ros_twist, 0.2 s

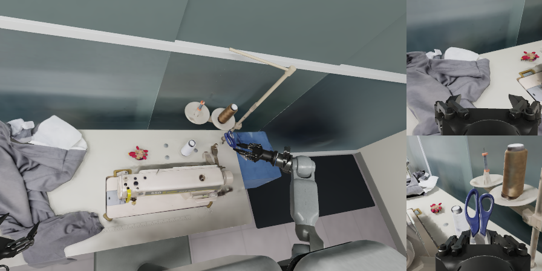R 510 -364 188, 50 73 -47, 78 -61 -12, 32. L 292 449 198, 75 -33 -57, -38 -92 2, 89. Camera 154 213 1092, 39 -39 -84, -17 -92 35

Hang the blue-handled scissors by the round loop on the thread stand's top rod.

right_twist: {linear: {x: 0.058, y: 0.177, z: 0.197}, angular: {x: 0.50, y: -0.13, z: 0.09}}
right_gripper: {position: 0.000}
left_twist: {linear: {x: 0.000, y: 0.000, z: 0.000}, angular: {x: 0.00, y: 0.00, z: 0.00}}
left_gripper: {position: 0.089}
